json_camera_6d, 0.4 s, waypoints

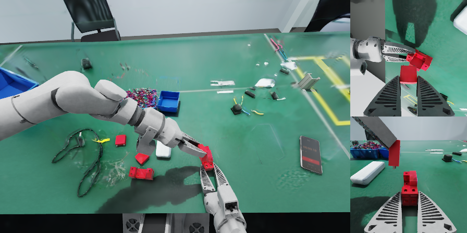R 136 210 571, -8 -46 88, 99 -13 2, 41. L 84 115 498, 77 45 45, -24 -45 86, 44. Camera 630, -5 -53 -85
{"right": {"position": [0.136, 0.210, 0.571], "rotation": [-0.103, -0.879, -0.466, 0.991, -0.129, 0.025], "gripper": 0.041}, "left": {"position": [0.084, 0.115, 0.498], "rotation": [-0.594, 0.768, 0.240, -0.237, -0.452, 0.860], "gripper": 0.044}}

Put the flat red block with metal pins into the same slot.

{"right": {"position": [0.136, 0.210, 0.571], "rotation": [-0.102, -0.879, -0.466, 0.991, -0.129, 0.026], "gripper": 0.030}, "left": {"position": [0.093, 0.124, 0.514], "rotation": [-0.572, 0.724, 0.384, -0.156, -0.556, 0.816], "gripper": 0.034}}
